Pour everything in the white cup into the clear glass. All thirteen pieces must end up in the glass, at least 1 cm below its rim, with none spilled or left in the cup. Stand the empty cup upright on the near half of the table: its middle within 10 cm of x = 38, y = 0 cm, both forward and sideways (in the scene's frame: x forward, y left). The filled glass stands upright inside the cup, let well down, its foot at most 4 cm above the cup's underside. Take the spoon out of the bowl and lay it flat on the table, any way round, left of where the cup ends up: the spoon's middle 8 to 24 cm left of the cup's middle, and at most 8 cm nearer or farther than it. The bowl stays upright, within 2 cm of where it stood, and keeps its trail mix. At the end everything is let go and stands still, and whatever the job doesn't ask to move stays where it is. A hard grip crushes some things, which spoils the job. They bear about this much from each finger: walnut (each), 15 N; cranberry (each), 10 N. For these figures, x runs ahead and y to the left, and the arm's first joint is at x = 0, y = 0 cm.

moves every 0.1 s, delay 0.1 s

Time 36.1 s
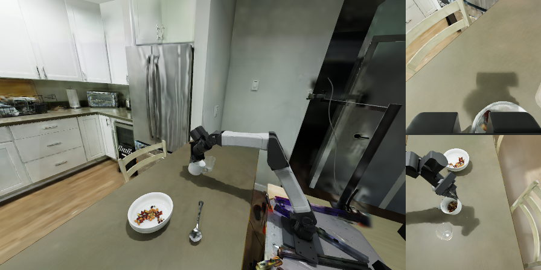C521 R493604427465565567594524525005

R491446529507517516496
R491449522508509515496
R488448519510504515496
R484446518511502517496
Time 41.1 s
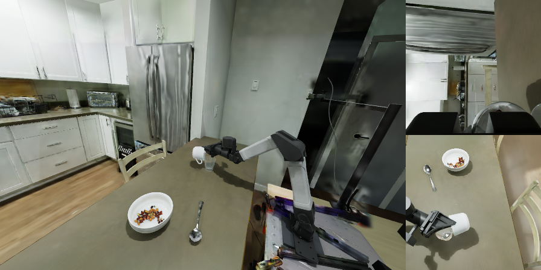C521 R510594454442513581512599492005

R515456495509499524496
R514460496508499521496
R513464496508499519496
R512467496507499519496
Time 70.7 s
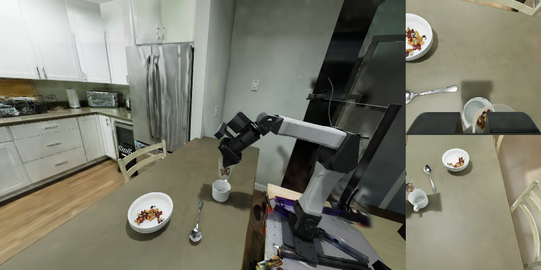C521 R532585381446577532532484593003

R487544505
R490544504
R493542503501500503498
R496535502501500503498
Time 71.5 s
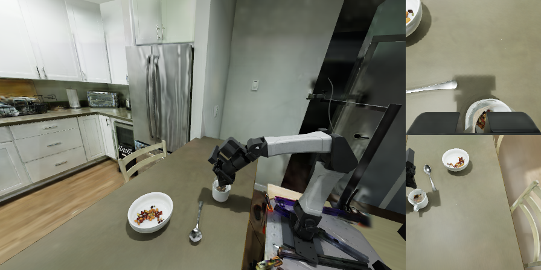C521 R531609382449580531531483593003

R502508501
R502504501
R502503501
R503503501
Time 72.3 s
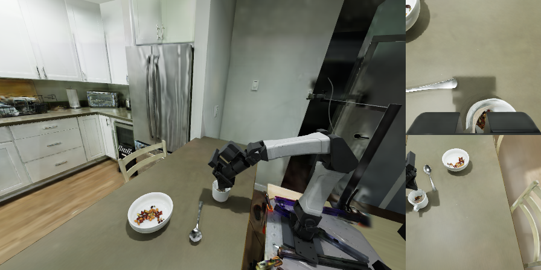C521 R531612381448579531531484593003

R500497501
hold
hold
hold
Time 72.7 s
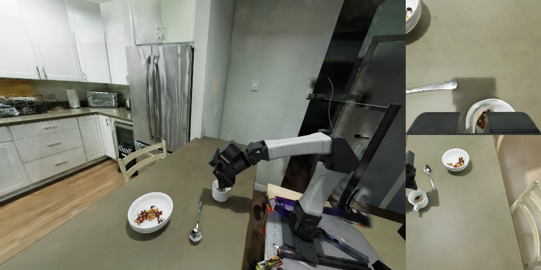C521 R531611382447579532532484593003

hold
R501500501500500499524
R501500501500500499524
R501500501499500499520
hold
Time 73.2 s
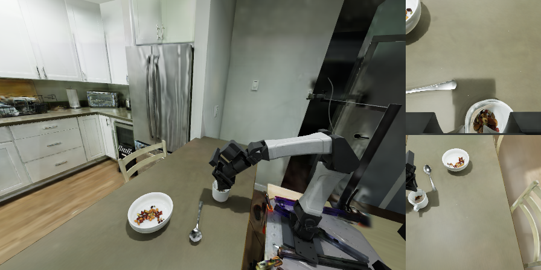C521 R531611382447578532531483593028

R501502499
R501502498
R501502497
R500502497
R503499496498500497500
R506496495498500496500
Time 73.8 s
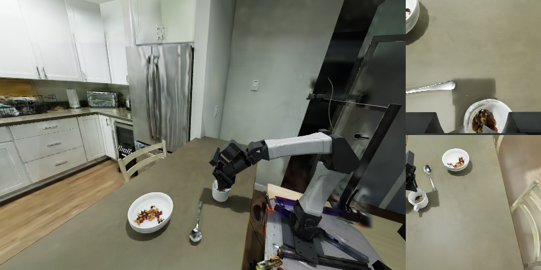C521 R531611382447578532532483593026

R511488492496498495500
R515482489495497495500
R524473483491495496540
R533467479488494498540
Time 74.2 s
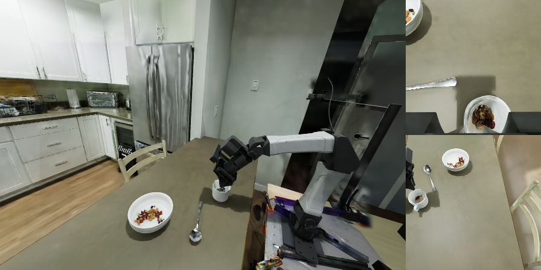C521 R533605381449581529530485594039

R540466478487494500535
R542469478487493501513
R533480483491494500500
R523489488494496500500
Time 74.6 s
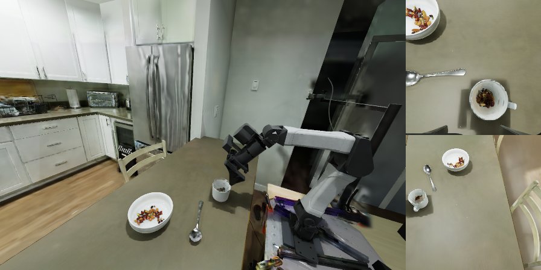C521 R543594377445581520527495596073

R512497492496497498500
R506501495497498498500
R503502497
R502502498
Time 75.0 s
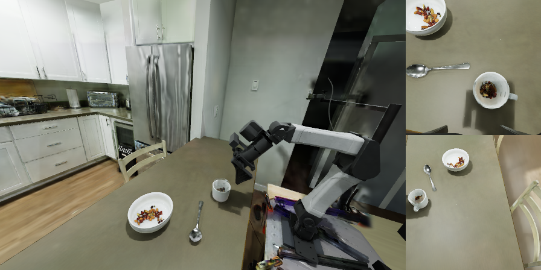C521 R547591375444582515525499597073

R501502499
R501501499
R501501499
hold
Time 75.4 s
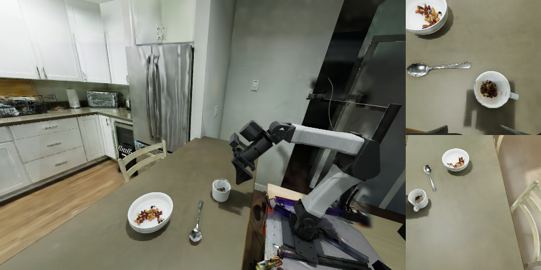C521 R547591375445582515524499597073

hold
hold
hold
hold
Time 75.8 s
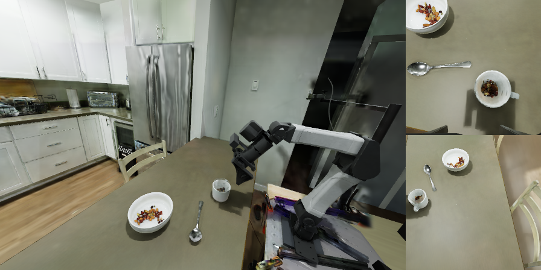C521 R547592375445582514524499597073

hold
hold
hold
hold
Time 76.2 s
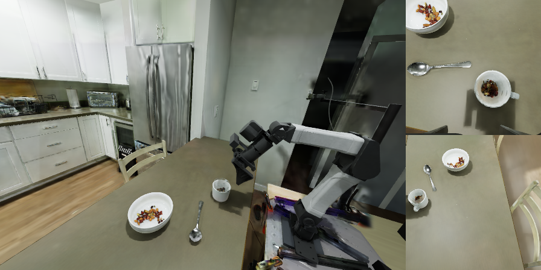C521 R547591375445582514524499597073

hold
hold
hold
hold
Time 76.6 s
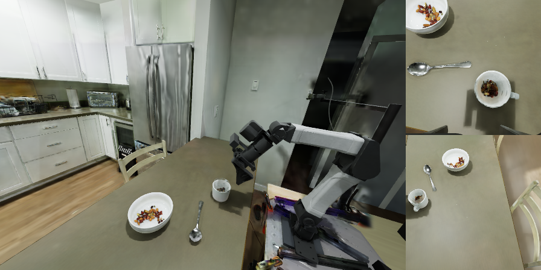C521 R547591375445582514524499597073

done
